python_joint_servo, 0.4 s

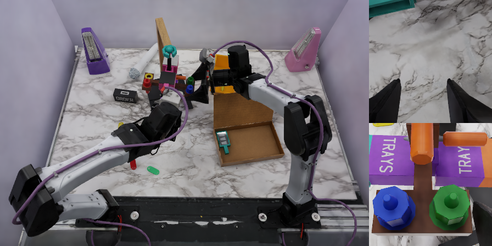R joints 23 115 85 3 -59 -22, 415 29 170, 8 97 -23, 100 -9 -4, 84. L joints -49 67 51 -25 -25 -18, 261 104 168, 77 -23 -60, -31 -95 -4, 36. Camera -175 60 936, 50 -1 -87, 0 -100 1
right.servo_j([0.408, 2.005, 1.477, 0.056, -1.028, -0.390])
right.gripper.move(0.084)
left.servo_j([-0.857, 1.161, 0.891, -0.432, -0.442, -0.321])
left.gripper.move(0.036)

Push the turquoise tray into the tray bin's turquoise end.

right.servo_j([0.410, 1.999, 1.464, 0.089, -1.002, -0.368])
left.servo_j([-1.046, 1.386, 1.007, -0.464, -0.734, -0.644])
left.gripper.move(0.037)
